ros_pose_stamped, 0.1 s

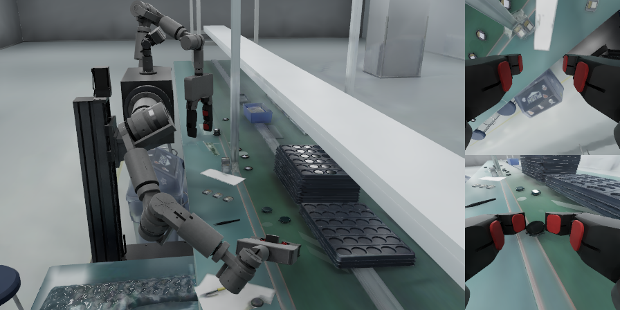R 450 -415 25, 39 81 -44, 90 -44 -2, 10. L 223 402 216, -1 0 -100, -70 -71 1, 106. Camera 94 -1768 879, 13 93 -34, 99 -13 0
right_pose: {position: {x: 0.4501, y: -0.4150, z: 0.0249}, orientation: {x: -0.724, y: -0.444, z: -0.445, w: 0.284}}
right_gripper: {position: 0.0104}
left_pose: {position: {x: 0.2229, y: 0.4022, z: 0.2160}, orientation: {x: 0.926, y: -0.378, z: -0.003, w: 0.003}}
left_gripper: {position: 0.1060}

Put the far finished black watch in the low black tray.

right_pose: {position: {x: 0.4495, y: -0.4147, z: 0.0336}, orientation: {x: -0.724, y: -0.444, z: -0.445, w: 0.284}}
right_gripper: {position: 0.0016}
left_gripper: {position: 0.1058}
